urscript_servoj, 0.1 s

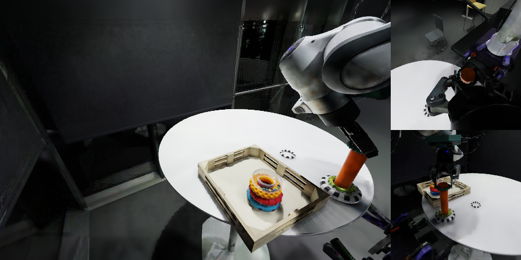R joints 7 8 5 -130 -24 97 -16, 365 -25 181, -50 -50 -71, -67 74 -5, 64. Camera 285 553 445, 77 -42 -48, -50 -87 -4
servoj([0.1252, 0.1462, 0.0816, -2.2696, -0.4175, 1.6865, -0.2837])
rq_move(68)

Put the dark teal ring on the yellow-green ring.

servoj([0.1204, 0.2046, 0.0763, -2.2880, -0.4322, 1.7632, -0.2566])
rq_move(184)
